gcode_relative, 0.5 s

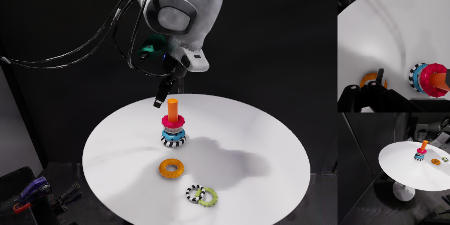R 578 -24 247, -13 42 -90, 82 55 14, 88. Camera 175 -494 537, 60 64 -48, 72 -69 -2

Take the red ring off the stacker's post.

G91 G1 X63.2 Y-4.0 Z-26.6 A-0.4 B4.8 C-12.8 S88.4
